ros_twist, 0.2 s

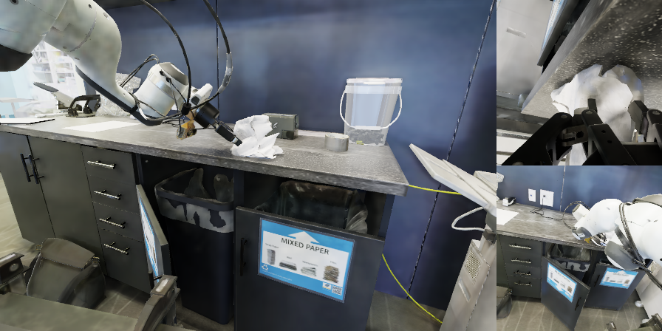R 777 -37 37, 8 -77 -63, 97 21 -13, 37. Camera 14 -229 226, 93 20 -32, 22 -98 2

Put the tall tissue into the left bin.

twist: {linear: {x: 0.002, y: 0.000, z: 0.000}, angular: {x: 0.00, y: -0.01, z: 0.01}}
gripper: {position: 0.000}
